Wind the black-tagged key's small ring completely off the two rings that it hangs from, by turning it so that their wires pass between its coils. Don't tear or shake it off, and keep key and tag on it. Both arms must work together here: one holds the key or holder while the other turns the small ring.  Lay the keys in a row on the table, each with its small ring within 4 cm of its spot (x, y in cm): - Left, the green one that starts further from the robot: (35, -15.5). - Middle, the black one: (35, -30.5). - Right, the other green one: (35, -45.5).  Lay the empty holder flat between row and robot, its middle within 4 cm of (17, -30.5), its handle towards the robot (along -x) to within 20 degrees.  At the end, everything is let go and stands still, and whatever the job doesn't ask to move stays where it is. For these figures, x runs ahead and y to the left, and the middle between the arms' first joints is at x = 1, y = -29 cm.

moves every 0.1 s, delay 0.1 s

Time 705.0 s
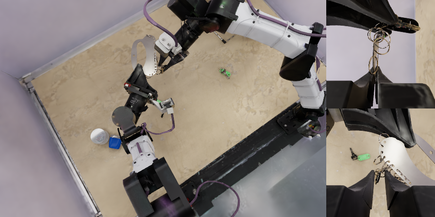C576 R500653325435554446429483568018 L485651326540496592506600501002

R500500496 L499499501
R500500496
R500500496
R500500496
R500500496
R500500496
R500500496
R500500496 L499499501
R500500496 L499499502
R500500496 L499499503
R500500496 L499499504
R500500496 L500499504
R500500495 L500498504
R499500494 L500498504
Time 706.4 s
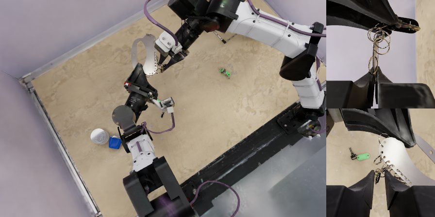C576 R500653325435554446429483568018 L485651327540496592506600502002

R499500494 L500498504
R499500493 L500499504
R499500492 L500499504
R499501492 L500499504
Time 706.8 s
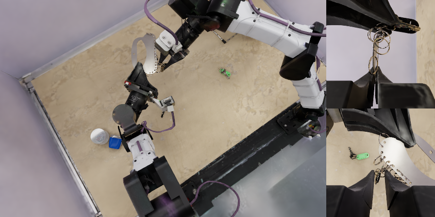C576 R500653326435554447430482569018 L486651328540496592506600502002

R499501491 L500499503
R499500490 L500498502
R499500490 L500499502
R499500490 L500499502
R499501490 L500498502
R499501490 L500499502
R499500490 L500499502
R499500490 L500498502
R499500490 L500498502
R499500490 L500498502
R499500490 L500498502
R499500490 L500498501
R499500490 L500499499
R499500490 L500499497
R499500490 L500499495499499501499
R499500490 L500500493
R499500490 L500500491497499501499
